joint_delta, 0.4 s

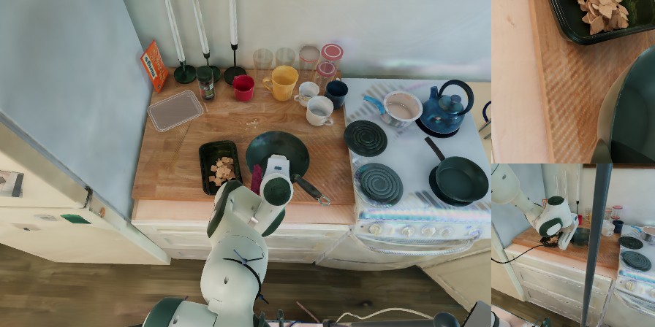R joints -40 -2 22 -143 19 167 -72, 537 -181 83, 44 -7 -90, 89 -13 44, 2. Camera 107 -83 1108, 45 0 -89, -1 -100 -1

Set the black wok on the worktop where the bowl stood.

R501520498485452545542498
